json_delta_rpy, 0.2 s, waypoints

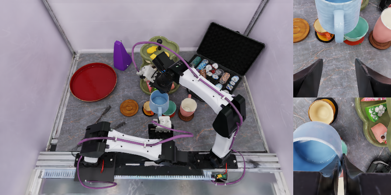R 307 -33 190, 22 37 -90, 94 -32 10, 6. L 128 -26 171, 95 0 -30, 0 -100 1, 53. Camera -163 5 954, 49 4 -87, 2 -100 -3

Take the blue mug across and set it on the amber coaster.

{"right": {"position": {"x": -0.7, "y": -0.5, "z": -2.3}, "rotation": {"roll": -0.5, "pitch": 0.4, "yaw": -0.1}, "grip": 0.00}, "left": {"position": {"x": 36.5, "y": -1.5, "z": -12.4}, "rotation": {"roll": -0.1, "pitch": 0.5, "yaw": 0.0}}}
